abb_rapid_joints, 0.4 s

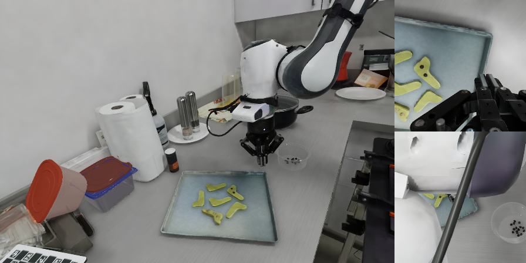R joints -38 25 45 -139 -34 149 -91, 451 101 97, -6 2 -100, -79 -61 4, 6. Camera 251 594 488, 60 -66 -45, -77 -62 -13
MoveAbsJ [-37.6,24.8,44.5,-139.4,-33.6,149.4,-91.4], vmax, fine, tool0;
g_MoveTo 5.9;

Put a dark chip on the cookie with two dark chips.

MoveAbsJ [-25.5,30.4,38.6,-132.8,-37.5,150.4,-76.8], vmax, fine, tool0;
g_MoveTo 0.0;
